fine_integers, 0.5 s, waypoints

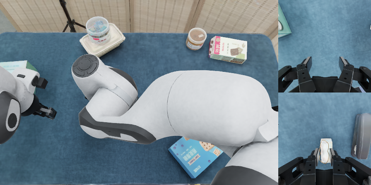R 454 144 67, 0 -1 -100, -17 -99 1, 24. L 378 341 152, 0 0 -100, -16 -99 0, 58. Camera 227 -2 827, 36 2 -93, 8 -100 1
45353,14387,6748,31252,-2655,23,2359,37839,34115,15194,31303,-2553,28,5803

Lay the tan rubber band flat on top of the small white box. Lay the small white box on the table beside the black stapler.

44404,13709,5748,31256,-2716,16,2427,37824,34043,15140,31327,-2558,12,5783
